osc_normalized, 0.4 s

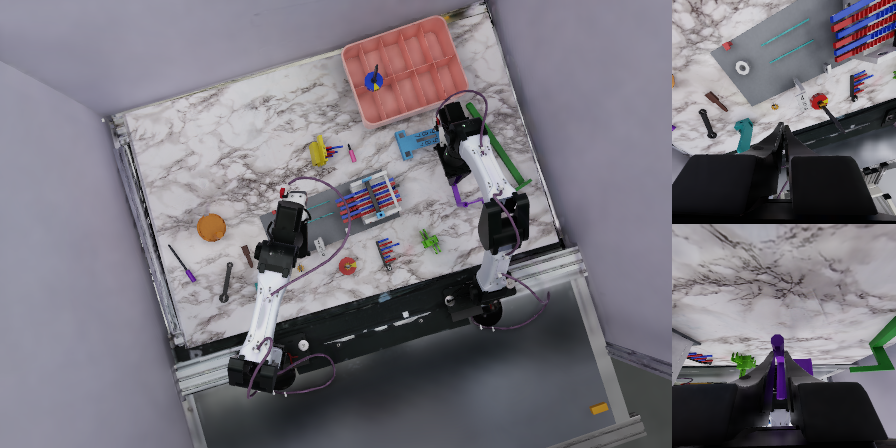R 327 -319 51, -18 1 -98, -1 -100 -1, 14. L 272 134 168, 21 -21 -96, -31 -94 14, 0. Camera 228 49 1462, 5 -1 -100, -29 -96 0

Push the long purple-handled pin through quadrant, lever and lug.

[0.002, -0.002, 0.002, 0.000, 0.005, 0.000, 1.00, 0.000, 0.000, 0.000, 0.000, 0.000, 0.000, 1.00]
